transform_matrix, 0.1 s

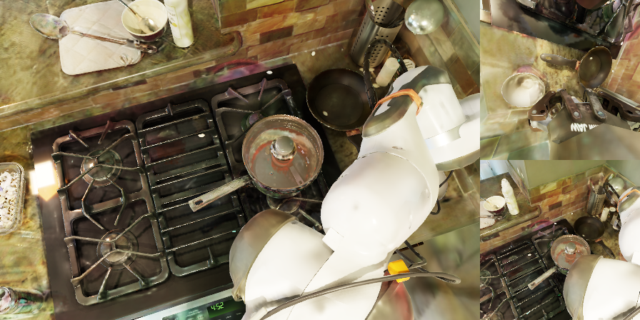R 440 -510 149, 35 5 -94, 91 20 35, 36. Camera 145 -30 1041, 35 -10 -93, -27 -96 0
matrix: -0.204 0.914 0.351 0.440 0.979 0.199 0.051 -0.510 -0.024 0.354 -0.935 0.149; gripper: 0.036

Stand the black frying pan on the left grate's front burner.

matrix: -0.169 0.915 0.366 0.445 0.986 0.158 0.060 -0.518 -0.003 0.371 -0.929 0.143
